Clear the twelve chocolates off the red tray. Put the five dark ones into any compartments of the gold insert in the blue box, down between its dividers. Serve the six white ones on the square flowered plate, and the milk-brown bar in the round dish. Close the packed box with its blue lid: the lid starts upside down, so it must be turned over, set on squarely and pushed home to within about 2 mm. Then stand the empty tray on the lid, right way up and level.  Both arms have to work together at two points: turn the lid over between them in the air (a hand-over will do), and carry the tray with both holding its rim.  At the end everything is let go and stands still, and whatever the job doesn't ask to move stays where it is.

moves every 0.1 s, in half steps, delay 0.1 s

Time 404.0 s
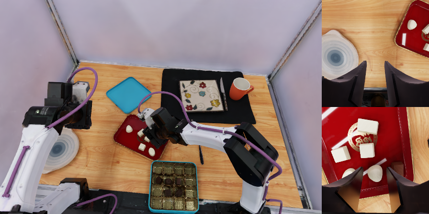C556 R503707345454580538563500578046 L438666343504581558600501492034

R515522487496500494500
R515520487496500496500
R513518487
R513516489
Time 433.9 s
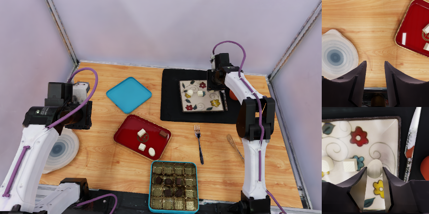C556 R577701414501583556600499500030 L438667343504582558600501492034

R488478505504492502490
R490478505504494502490
R490478505504494502490
R492478505504494502490
R492478505504494502490
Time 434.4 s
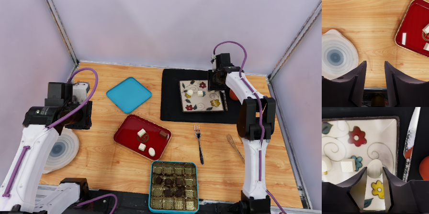C556 R576701414499583556600500502030 L438667343504582558600501492034

R492478505
R494478504
R496478504
R496480504
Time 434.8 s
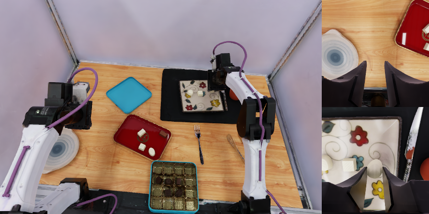C556 R576701414498583556600500504030 L438667343504582558600501492034

R498480504
R498484502
R498486500
R500488500
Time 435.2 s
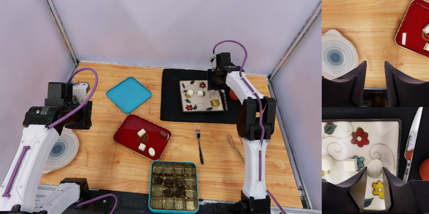C556 R575700415498582557600500504030 L438667343504582558600501492034

R500490500
R500490500
R498490500
R498490500
R500490500
R500494500
hold
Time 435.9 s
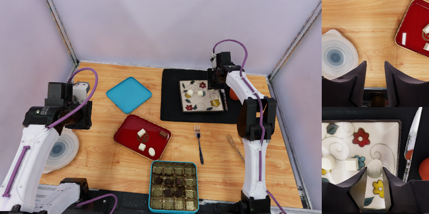C556 R575698415497582558600500504030 L438667343504582558600501492034

R502504500
R502506500
R502506500
R502506500
R502506500
R502506500
R500506500
R500506500
R502524498
R502540498496502498490
R502552498
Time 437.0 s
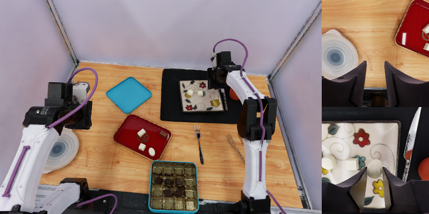C556 R575698415497582558600500504030 L438667343504582558600501492034

R500558500
R500562500
R500562500
R500556500
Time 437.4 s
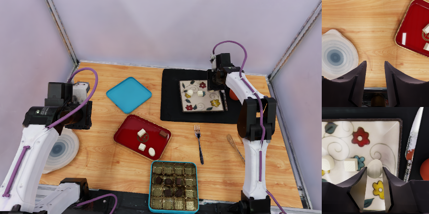C556 R575700415497582558600500504030 L438667343504582558600501492034

R500554500
R500552498496500500514
R500548498496500500511
R500546498496500498509
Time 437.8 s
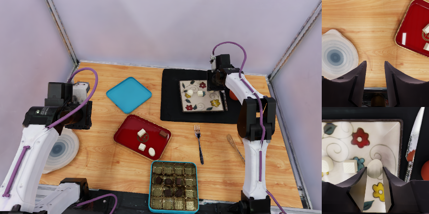C556 R575701415497581558600500504041 L438667343504582558600501492034

R500544496
R491510491
R483472483494498500500
R441452456496488500500
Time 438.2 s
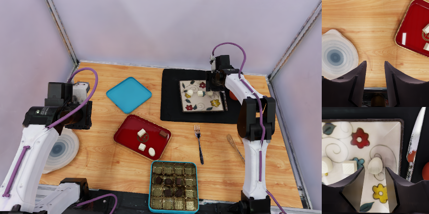C556 R575702415497581558600500504040 L438667343504582558600501492034

R401438430496478498500
R364440407500470500500
R345440398504466500500
R343450398506466502500
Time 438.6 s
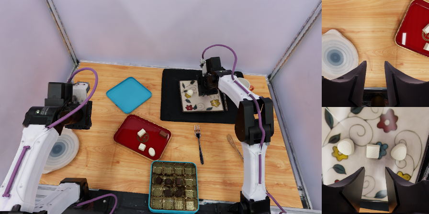C556 R557699402490584553598500518040 L438667343504582558600501492034

R352464407508468503500
R358474411508470503509
R360476411508472503509
R358472413508474503507
